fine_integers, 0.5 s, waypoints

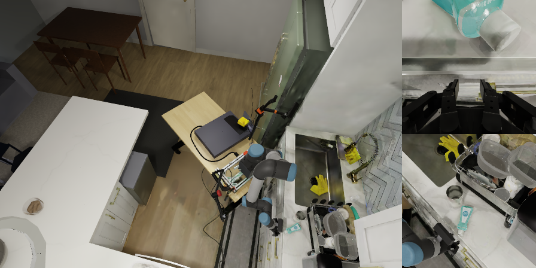R 533 -214 -72, 46 37 -81, 62 -79 0, 36. Camera 380 -864 1732, -43 34 -84, 61 79 0
53256,-21381,-7226,-26532,-9161,-8587,3557

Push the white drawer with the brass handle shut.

53401,-21293,-7233,-26550,-9150,-8578,3571
